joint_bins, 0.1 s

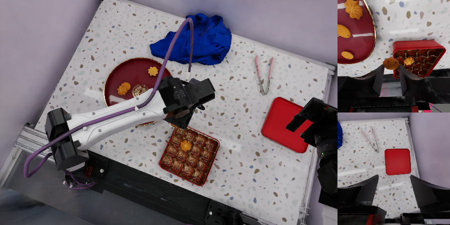R joints -1 76 77 -40 13 0, 362 -348 262, 75 -24 -61, -19 -97 15, 89. L joints -46 115 103 -71 -3 -40, 262 17 121, 12 -5 -99, -9 -99 4, 40. Camera 153 0 757, 20 8 -98, 35 -94 0

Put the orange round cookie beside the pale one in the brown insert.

128 128 128 128 128 128 255 122 140 144 124 128 122 0
